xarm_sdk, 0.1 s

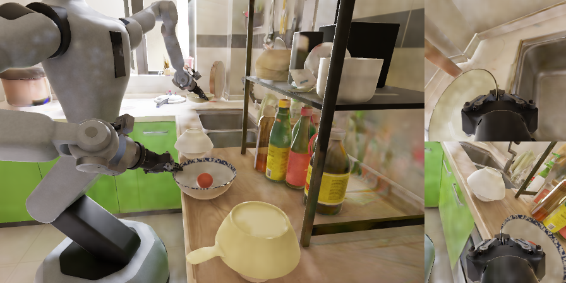R 353 -133 48, 39 75 -54, 89 -14 44, 5. L 221 873 64, 39 72 -57, 57 -68 -47, 6. Camera 573 -773 392, -18 92 -35, 98 19 1
right.set_servo_cartesian([353.5, -133.2, 48.0, 140.8, -45.9, 111.2])
right.set_gripper_position(50)
left.set_servo_cartesian([220.5, 872.6, 64.0, -140.9, -42.3, 11.4])
left.set_gripper_position(54)

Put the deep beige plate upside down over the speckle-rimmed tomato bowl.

right.set_servo_cartesian([353.3, -133.1, 48.0, 140.9, -45.9, 111.2])
right.set_gripper_position(0)
left.set_servo_cartesian([221.5, 871.4, 66.2, -140.9, -42.4, 11.3])
left.set_gripper_position(0)
